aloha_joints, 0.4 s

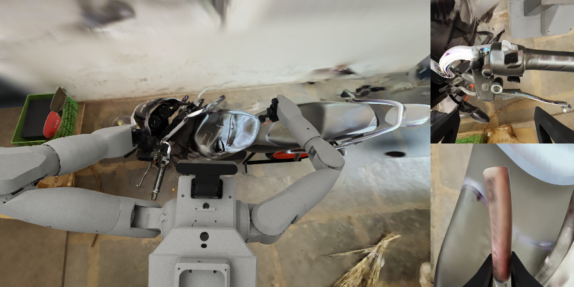R joints -66 -53 87 74 13 2 75, 630 -399 1013, -6 -7 -100, 91 40 -8, 16. L joints -6 144 -8 -142 60 14 37, 309 273 1279, -3 -13 -99, -99 11 2, 69. Camera -7 -21 2316, 34 -1 -94, 2 -100 1
[-0.111, 2.510, -0.145, -2.473, 1.046, 0.238, 0.640, 0.77, -1.158, -0.930, 1.519, 1.283, 0.231, 0.034, 1.304, 0.17]

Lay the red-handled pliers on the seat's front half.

[-0.299, 2.541, 0.073, -2.506, 1.110, 0.384, 0.592, 0.78, -1.133, -0.885, 1.510, 1.102, 0.208, 0.094, 1.253, 0.00]
